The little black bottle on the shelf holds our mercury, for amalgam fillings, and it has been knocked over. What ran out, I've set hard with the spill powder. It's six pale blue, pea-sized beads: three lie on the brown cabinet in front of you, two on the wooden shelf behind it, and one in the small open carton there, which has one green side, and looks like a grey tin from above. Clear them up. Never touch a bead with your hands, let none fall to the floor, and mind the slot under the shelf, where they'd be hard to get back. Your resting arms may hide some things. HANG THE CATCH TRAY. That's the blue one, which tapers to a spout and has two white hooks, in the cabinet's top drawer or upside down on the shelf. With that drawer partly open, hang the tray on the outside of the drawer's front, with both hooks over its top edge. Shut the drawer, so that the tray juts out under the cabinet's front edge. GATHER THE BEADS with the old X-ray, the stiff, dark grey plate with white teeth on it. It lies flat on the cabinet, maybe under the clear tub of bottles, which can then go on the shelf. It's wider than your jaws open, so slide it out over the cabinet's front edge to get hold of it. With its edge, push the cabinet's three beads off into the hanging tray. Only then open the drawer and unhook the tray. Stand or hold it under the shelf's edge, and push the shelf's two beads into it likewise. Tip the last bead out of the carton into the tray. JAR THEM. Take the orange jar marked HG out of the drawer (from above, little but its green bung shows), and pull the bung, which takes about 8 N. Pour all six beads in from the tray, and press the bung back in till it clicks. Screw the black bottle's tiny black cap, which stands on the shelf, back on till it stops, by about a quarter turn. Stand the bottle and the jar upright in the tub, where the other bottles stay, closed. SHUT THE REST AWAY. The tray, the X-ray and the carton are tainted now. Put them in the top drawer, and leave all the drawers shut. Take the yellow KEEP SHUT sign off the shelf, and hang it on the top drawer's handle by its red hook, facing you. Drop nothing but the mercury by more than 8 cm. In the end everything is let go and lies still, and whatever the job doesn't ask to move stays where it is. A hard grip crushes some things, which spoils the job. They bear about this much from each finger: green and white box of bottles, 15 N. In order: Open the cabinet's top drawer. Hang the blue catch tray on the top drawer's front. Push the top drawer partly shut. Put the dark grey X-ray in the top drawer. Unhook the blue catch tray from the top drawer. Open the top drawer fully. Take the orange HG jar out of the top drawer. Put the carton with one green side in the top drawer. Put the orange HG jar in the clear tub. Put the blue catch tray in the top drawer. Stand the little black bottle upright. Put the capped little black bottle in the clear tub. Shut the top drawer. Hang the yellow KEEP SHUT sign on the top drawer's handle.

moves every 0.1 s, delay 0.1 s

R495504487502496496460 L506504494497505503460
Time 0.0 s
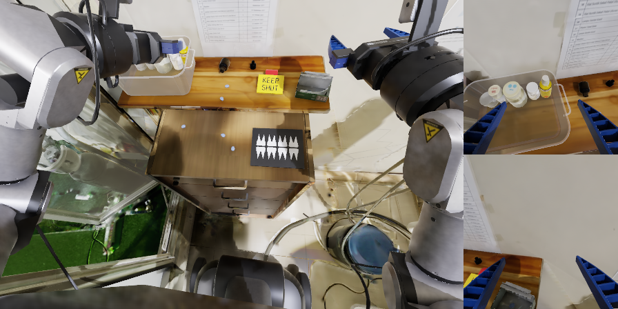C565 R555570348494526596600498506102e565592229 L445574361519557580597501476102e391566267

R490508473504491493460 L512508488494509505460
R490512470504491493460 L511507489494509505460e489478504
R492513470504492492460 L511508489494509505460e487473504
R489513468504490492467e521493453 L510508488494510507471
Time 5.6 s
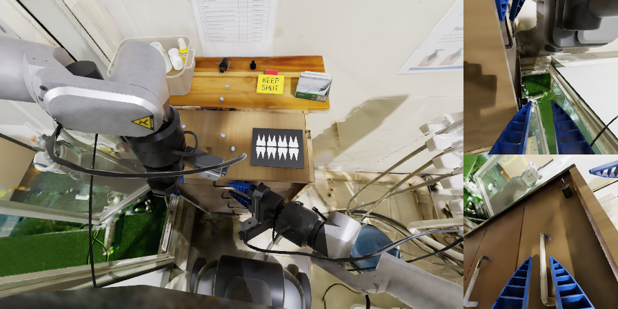C565 R480640289419529551503415553025e584585215 L451613281487597478493477403028e403517284

hold
hold
R499500500500500500475
R500500500500500500475
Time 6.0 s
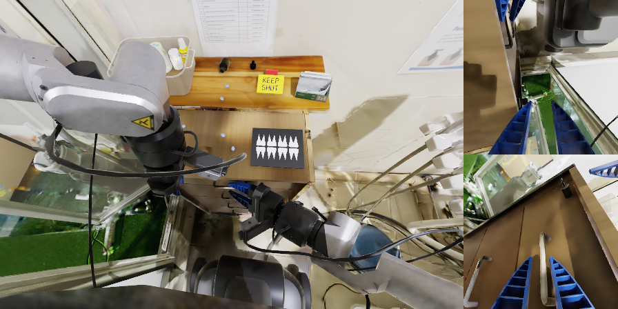C565 R480640289419528551504415553019e584585215 L451613281487597478493477403028e403516283

R500500500500500500488
R500502498500500500493
R500502498500500500493
R500502499500500500493
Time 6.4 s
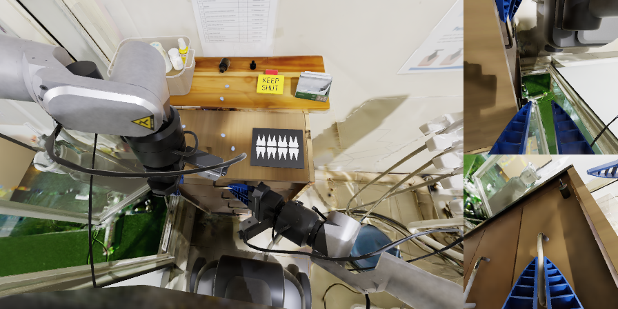C565 R480639290419528552504415552008e584585215 L451613281487597478493477403028e403516283

R500502499
R500502498
R500502498
R500502499
R500502499
R500502498
R500502498
R500502499
R500502499
R500502498
R500502498
R500502499
R500502499
R499502483
R499502471
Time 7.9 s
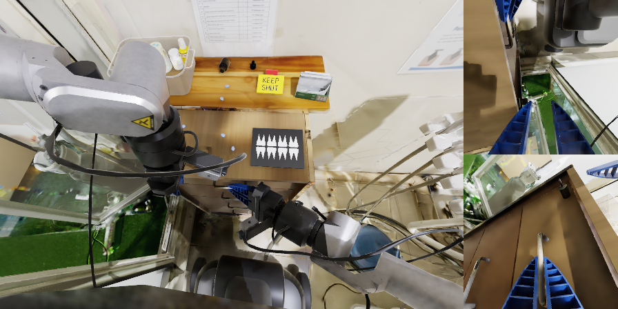C565 R480639289419527552504414552008e583585214 L451613281487597478493477403028e403516283

R499502467
R499502481
R499502485
R500502484
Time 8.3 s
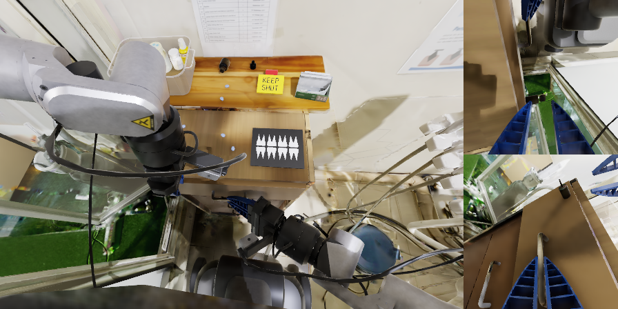C565 R479639281419527552504414552008e583585207 L451613281487597478493477403028e403516283

R500502482
R499502485
R500502488
R500502490e503498497
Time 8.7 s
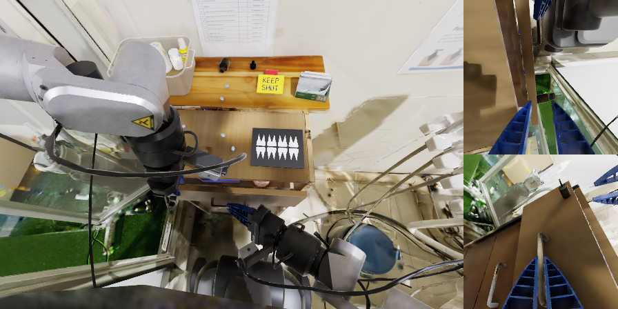C565 R479639275419527552504414552008e583585203 L451613281487597478493477403028e403516283

R500502490e503498498
R500502490
R500502490
R500502492
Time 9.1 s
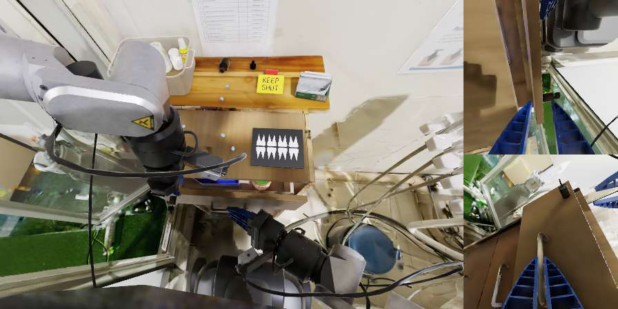C565 R479639272419527552505414552008e584585201 L451613281487597478493477403028e403516283

R500502494
R500502496
R500502497
R500502497
R500502497
R500502497
R500502497
R500502497
R500502497
R500502497
R500502497
R500502497
R500502497
R501502497499499499517
R501501497499499499517
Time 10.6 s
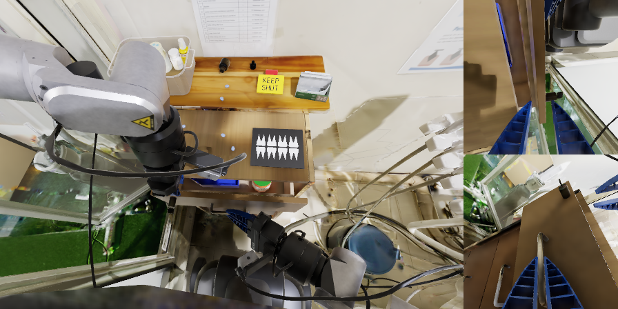C565 R479639271419527552504415552010e584584200 L451613281487597478493477403028e403516283

R513494492499499498513
R525484491500499498500
R532482489500498498500
R519488494
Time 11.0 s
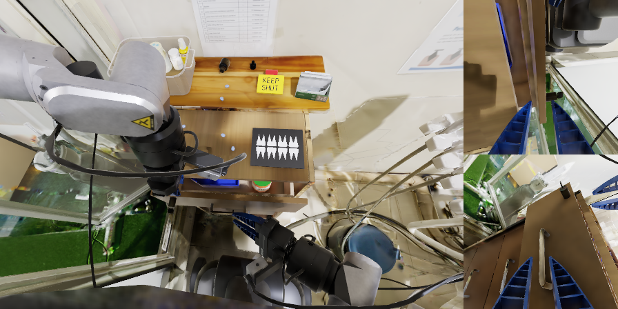C565 R485637267419531550501415553024e590579199 L451613281487597478493477403028e403516283

R516484499499496496500
R520475502498494493500
R524468506500493491500
R514477504501495494500
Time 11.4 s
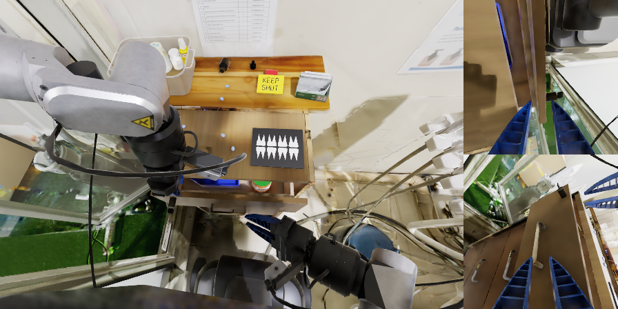C565 R493631265419538543491418556024e599568202 L451613281487597478493477403028e403516283

R514477503501495495500
R520474502499494493500
R524469504499492491500
R515479504500494494500
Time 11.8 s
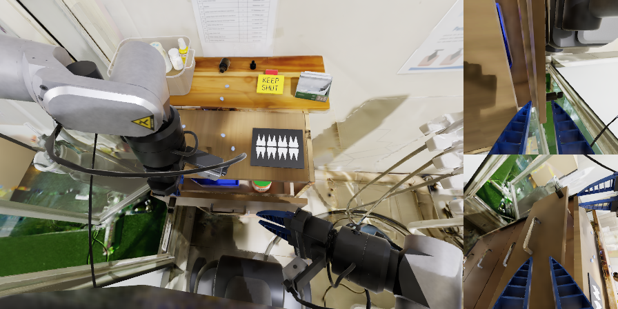C565 R501622266419547536479420557024e607553209 L451613281487597478493477403028e403516283

R515480504500492492500
R519475502498490488500
R515478506501492491500
R507487505501491490500e494459531 L498514497
